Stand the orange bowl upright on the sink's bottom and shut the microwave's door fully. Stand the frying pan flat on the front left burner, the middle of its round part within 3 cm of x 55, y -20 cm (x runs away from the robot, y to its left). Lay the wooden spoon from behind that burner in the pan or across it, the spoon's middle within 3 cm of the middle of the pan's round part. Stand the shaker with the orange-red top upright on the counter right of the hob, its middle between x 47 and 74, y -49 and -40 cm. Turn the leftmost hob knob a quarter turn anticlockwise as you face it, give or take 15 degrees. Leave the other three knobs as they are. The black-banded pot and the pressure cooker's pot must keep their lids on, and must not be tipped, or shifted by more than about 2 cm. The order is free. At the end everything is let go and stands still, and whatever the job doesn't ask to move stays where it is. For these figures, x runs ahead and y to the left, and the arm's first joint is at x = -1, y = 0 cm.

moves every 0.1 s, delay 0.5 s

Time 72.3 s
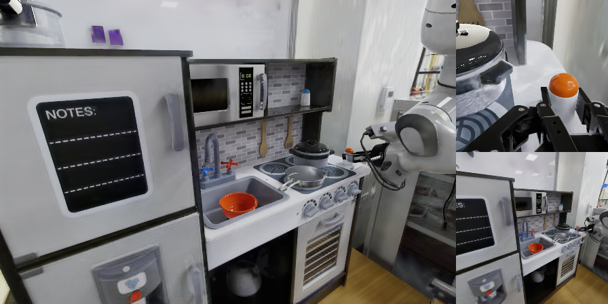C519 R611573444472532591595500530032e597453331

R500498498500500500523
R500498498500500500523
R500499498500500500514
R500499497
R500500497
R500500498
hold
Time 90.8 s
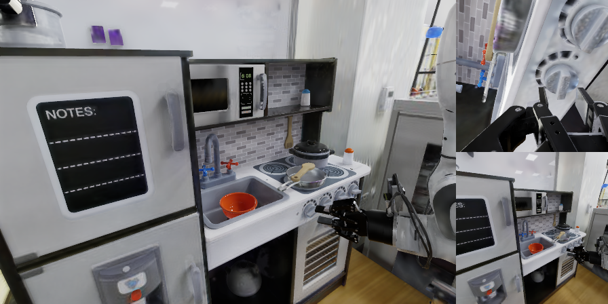C519 R562592386424515563529595512037e604463337

R497508506497499503500
R497507504
R499505502
R500503500
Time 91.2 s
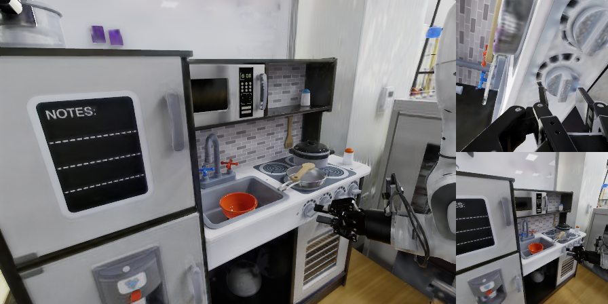C519 R561592387424515563528595512037e604463337

hold
R501498499
R501497499
R501497498
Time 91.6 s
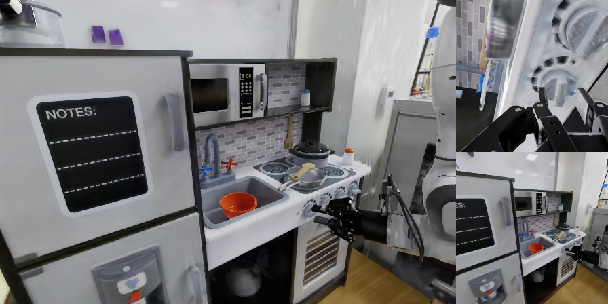C519 R561594388423514563525596509037e604465338

R501497498
R501497498
R501497498
R501497499
R501497499
R501497499
R501497500
R500498499
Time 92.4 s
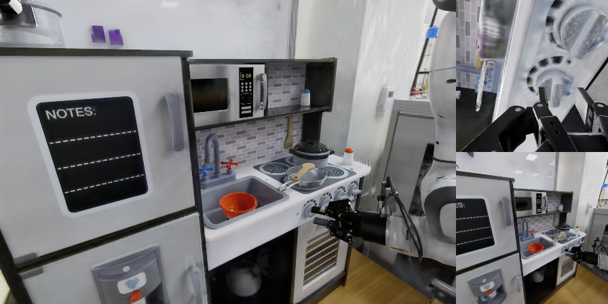C519 R560595389423514562525596509037e604466338

hold
hold
hold
hold
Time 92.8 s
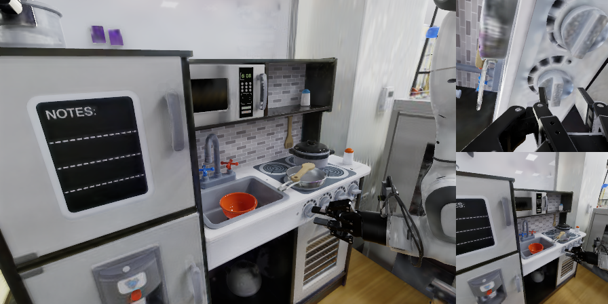C519 R561595388423514562525596509037e604466338

hold
hold
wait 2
R500499503501501498492
R500498504502501497492
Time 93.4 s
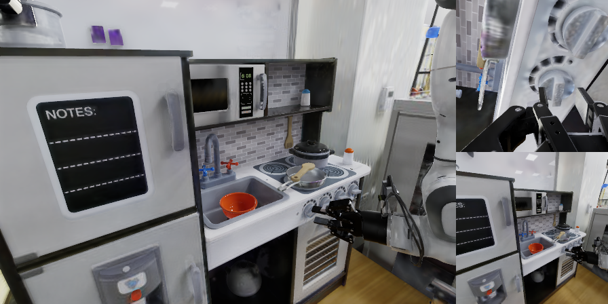C519 R561595388423514562525596509037e605466338

R499498504502501497466
R499498503502501497472
R498500502502501498476
R498501501502501498486
R498500501502501499488
